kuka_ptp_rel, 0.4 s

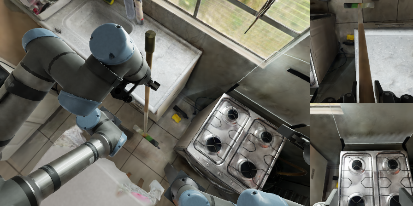R joints -71 -54 -111 -77 81 16, 379 -355 1340, 49 0 -87, 1 -100 1, 87. L joints -94 -51 -113 -92 89 -185, 260 142 1285, 25 -3 -97, 0 100 -3, 30. Camera 91 -25 1821, 22 17 -96, 61 -79 0

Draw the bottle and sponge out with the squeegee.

L: PTP_REL {A1 -4.87, A2 -2.25, A3 -0.14, A4 2.32, A5 1.20, A6 -4.71}
L: GRIP(0.8)
